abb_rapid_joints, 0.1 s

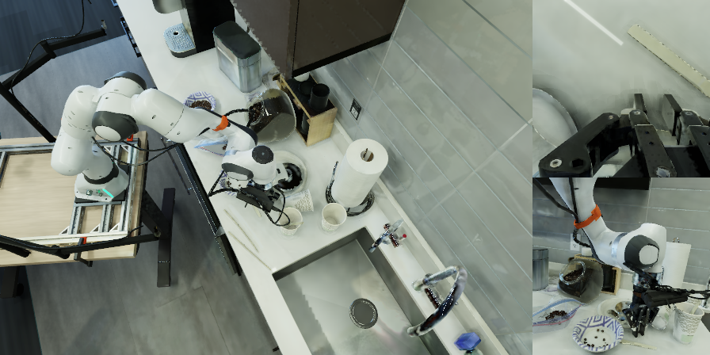R joints -6 33 -7 -102 4 135 -75, 643 -141 14, 0 -1 -100, -86 50 -1, 24. Camera 625 -707 1307, 2 46 -89, 100 -6 0
MoveAbsJ [-5.7,32.8,-7.2,-102.1,4.0,135.5,-74.8], vmax, fine, tool0;
g_MoveTo 23.9;

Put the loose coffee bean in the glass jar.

MoveAbsJ [-6.4,34.6,-6.6,-100.2,5.0,135.4,-75.6], vmax, fine, tool0;
g_MoveTo 23.4;
